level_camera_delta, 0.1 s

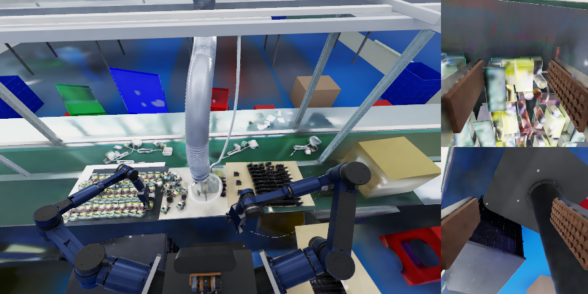R 48 1010 293, -16 98 -10, 54 0 -84, 60. L -494 1148 482, 1 100 -9, 8 -9 -99, 53. Camera 1189, -1 76 65, 100 2 0

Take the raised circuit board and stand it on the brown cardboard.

R500500500500500500501 L500503500500500500501
